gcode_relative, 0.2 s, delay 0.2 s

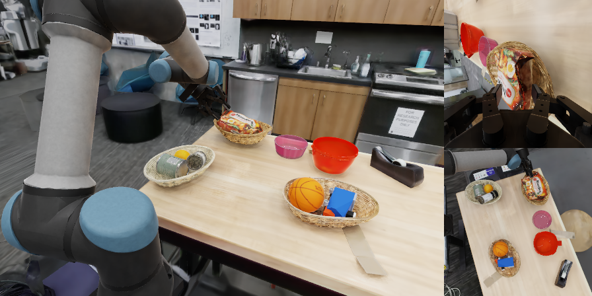R 610 190 112, 25 -71 -66, -20 62 -75, 48. Camera -182 -321 467, 74 48 -48, 55 -84 2

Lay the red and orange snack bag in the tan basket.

G91 G1 X-2.5 Y7.3 Z6.9
